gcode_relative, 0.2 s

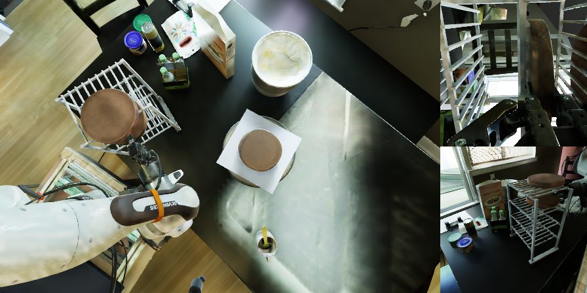R 344 -47 291, 42 91 -1, 2 1 100, 17. Camera 430 -375 968, 7 9 -99, 54 -84 -4

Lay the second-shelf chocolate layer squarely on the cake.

G91 G1 X0.1 Y0.5 Z-0.5 A0.1 B-0.2 C0.1 S17.1
